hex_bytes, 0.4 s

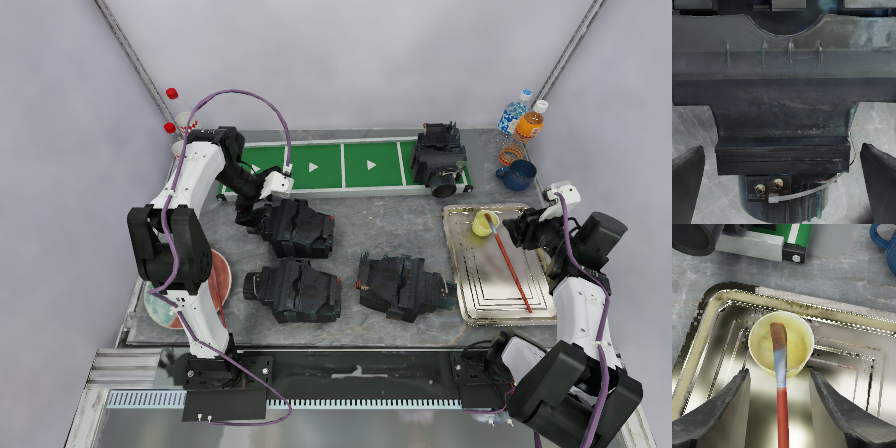R 399 702 410, -24 34 91, 97 1 25, 33. L -200 731 461, 52 85 -8, -12 -2 -99, 84. Camera 853, -3 87 50, 100 3 0

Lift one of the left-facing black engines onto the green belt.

80080080080080080097B7507FC9187948047B0000
